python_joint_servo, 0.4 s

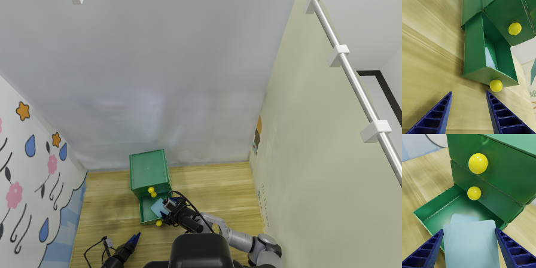R joints -33 -21 56 -111 -12 51 -70, 353 139 142, 49 68 -55, 82 -56 3, 76. L joints 27 65 -37 -101 50 -32 44, 230 297 51, 82 -36 -44, 12 -65 75, 51. Camera 67 -22 1368, 49 -2 -87, -3 -100 0
right.servo_j([-0.581, -0.366, 0.978, -1.932, -0.209, 0.897, -1.227])
right.gripper.move(0.076)
left.servo_j([0.475, 1.139, -0.654, -1.761, 0.867, -0.553, 0.768])
left.gripper.move(0.051)

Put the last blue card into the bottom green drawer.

right.servo_j([-0.495, -0.154, 0.974, -1.774, 0.084, 0.844, -1.121])
right.gripper.move(0.071)
left.gripper.move(0.052)
